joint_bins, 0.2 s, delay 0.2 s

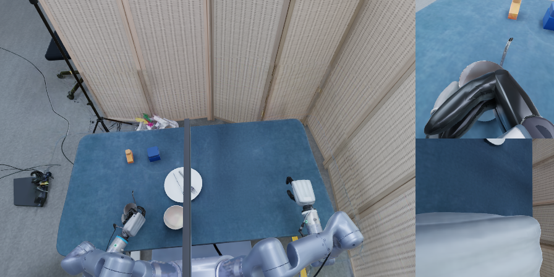R joints 15 -66 -16 -91 -77 105 -1, 333 -406 233, 46 47 -75, 83 8 56, 26, tips -13 100 106, -31 124 131, -29 79 78, -42 81 65, -57 77 56. L joints -21 -103 31 -52 82 100 75, 318 326 75, 70 37 -61, 48 -88 2, 64, tips 14 81 126, 30 136 145, 31 72 91, 42 74 73, 59 72 66. Camera -94 -32 1301, 55 -2 -83, -6 -100 -1

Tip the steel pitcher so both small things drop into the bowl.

128 128 128 128 128 128 128 76 128 128 128 128 128 128 128 128 128 128 128 128 128 128 128 122 132 127 103 130 129 130 44 128 128 128 128 128 128 128 128 128 128 128 128 128 128 128
